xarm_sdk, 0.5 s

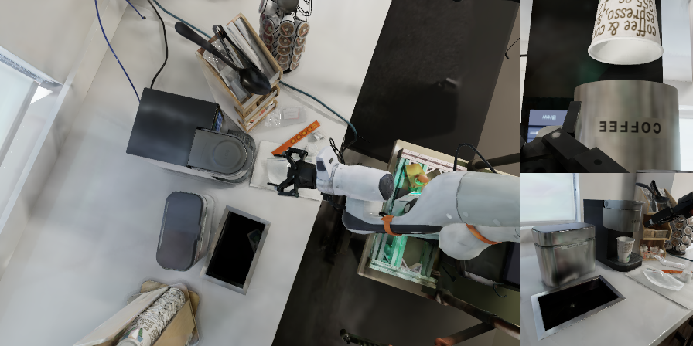R 576 50 246, 83 8 -55, -9 100 0, 86. Camera 579 167 1163, 3 -10 -99, -95 -32 0
arm.set_servo_cartesian([576.2, 50.5, 245.9, -179.9, 56.6, -174.7])
arm.set_gripper_position(830)

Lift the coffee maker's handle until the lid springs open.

arm.set_servo_cartesian([632.6, 53.8, 284.3, -179.9, 57.8, -174.5])
arm.set_gripper_position(152)
